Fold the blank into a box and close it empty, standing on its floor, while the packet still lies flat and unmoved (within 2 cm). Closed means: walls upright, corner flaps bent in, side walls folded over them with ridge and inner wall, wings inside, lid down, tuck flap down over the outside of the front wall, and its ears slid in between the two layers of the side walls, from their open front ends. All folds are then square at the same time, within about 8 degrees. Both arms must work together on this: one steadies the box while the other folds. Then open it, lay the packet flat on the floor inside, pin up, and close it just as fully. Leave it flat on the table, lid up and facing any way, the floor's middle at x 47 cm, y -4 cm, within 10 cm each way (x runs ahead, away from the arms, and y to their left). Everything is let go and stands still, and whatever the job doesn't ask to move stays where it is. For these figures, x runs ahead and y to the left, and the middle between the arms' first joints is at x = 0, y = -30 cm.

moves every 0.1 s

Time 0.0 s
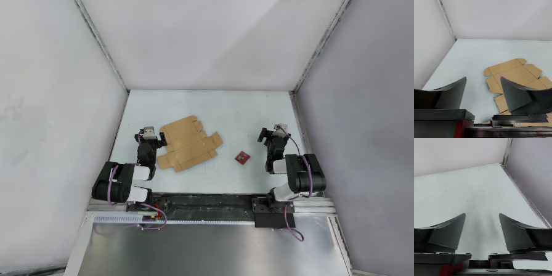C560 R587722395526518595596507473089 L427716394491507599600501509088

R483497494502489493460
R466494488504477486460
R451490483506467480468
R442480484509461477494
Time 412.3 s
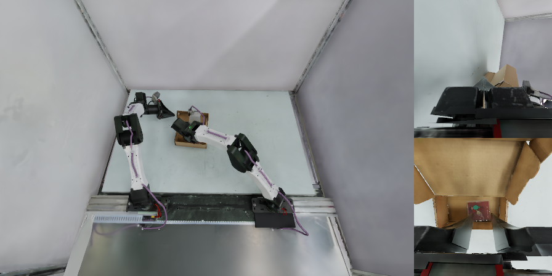C560 R482731397512574567599497485047 L449730435586537535540408498000

R530464500526502505485
R525473505524502505490
R531487500519502502500
R521488503515502502500
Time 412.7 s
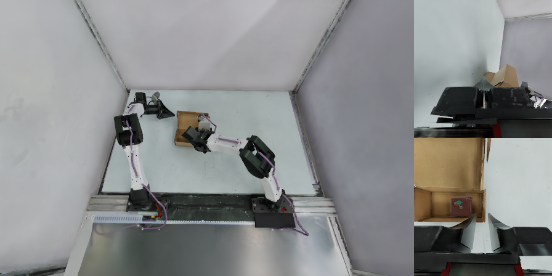C560 R496729390513565575599495486032 L449730435586537535540408498000

R507483509514502504500
R493476515513502506500
R493478515512503506500
R496480512510503504500
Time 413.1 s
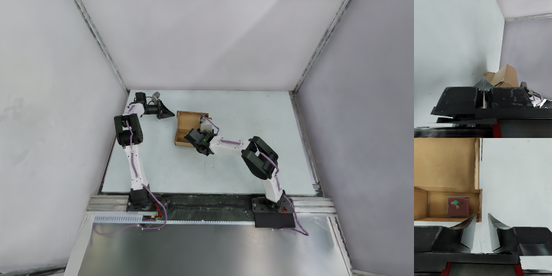C560 R498729389513562577599496487032 L449730435586537535540408498000

R496480512510503504500
R497482510508502504500
R497485507506502503500
R498491504504501502500
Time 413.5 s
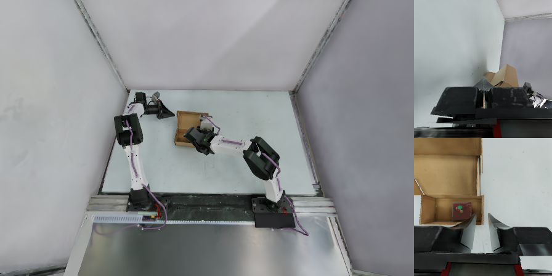C560 R497724392513557581599499485032 L449730435586537535540408498000

R500498502
R499503500
R500504499
R501504498
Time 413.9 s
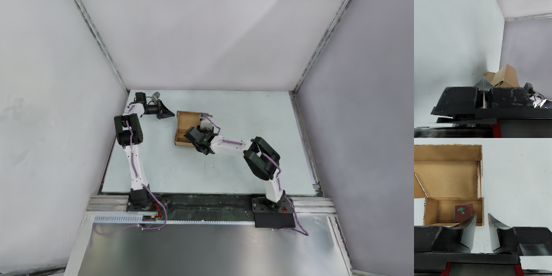C560 R497723392513555582599501484032 L449730435586537535540408498000

R501504498
R501504498
R501504498
R501504498
R501504499
R500504499
R500503499
R500503499
R500503499
R500503499
R500503499
R500502499
R498509501500500501500
R497514502501500502500
R496517503501500503500
R496517503
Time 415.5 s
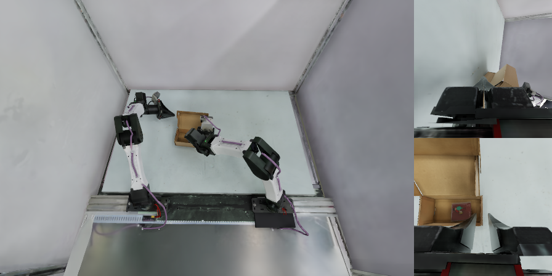C560 R498726392513555582599500484032 L449730435586537535540408498000

R495515503500500502500
R497514502
R497514502
R498514501500500501500
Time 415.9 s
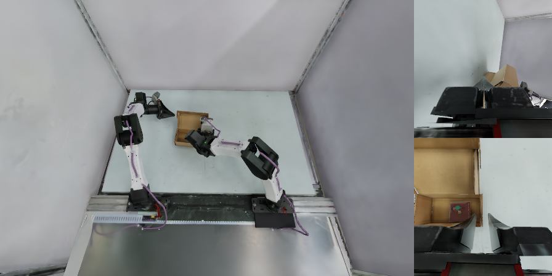C560 R498729392513556582599500484032 L449730435586537535540408498000

R499514501500500500500
R498512502
R498509502
R497506502
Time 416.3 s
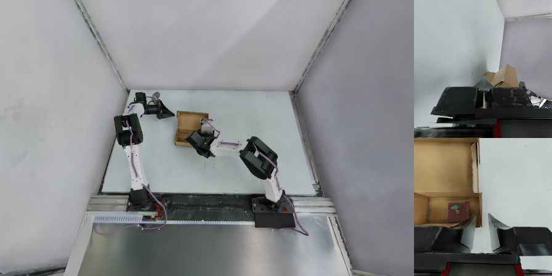C560 R498731391514556582599499484032 L449730435586537535540408498000

R497505502
R497505502
R497505502
R498505502
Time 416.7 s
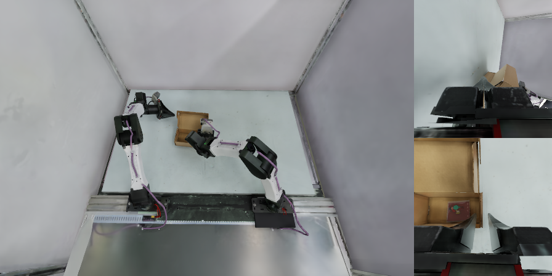C560 R498731392513556582599500484032 L449730435586537535540408498000

R499503501
hold
hold
hold
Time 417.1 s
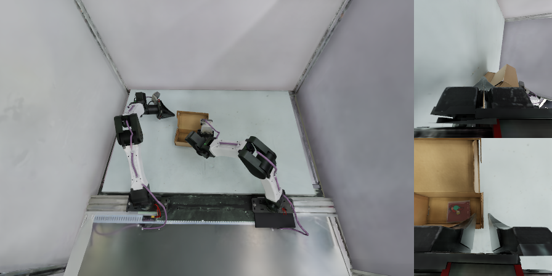C560 R498732392513555582599500484032 L449730435586537535540408498000

hold
hold
R500500500499501500494
R500500500499501500494
R500500500499500500488
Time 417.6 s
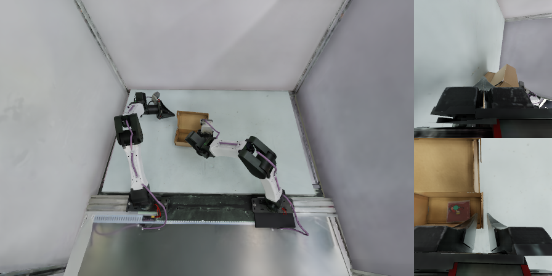C560 R498732392513556582599500484026 L449730435586537535540408498000

R500499500500500500488
R500499500500500500488
R500499500500500500490
R500499500500500500492
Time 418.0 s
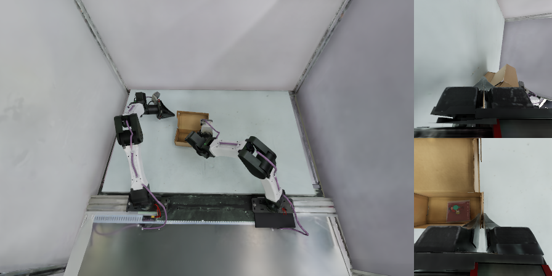C560 R498732392513556582599500484009 L449730435586537535540408498000

R500499500500500500494
R500499500500500500495
R500498501500500500495
R500499500500500500495
R500499500500500500504
R500499501
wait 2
L515498503502499500500
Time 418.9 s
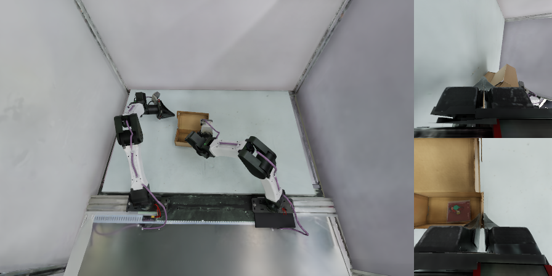C560 R498732392513556582599500484008 L449730435586537535540408498000

L529496506503497500500
L530494506504497500500
L539485503505499501500
L540474502508501502500
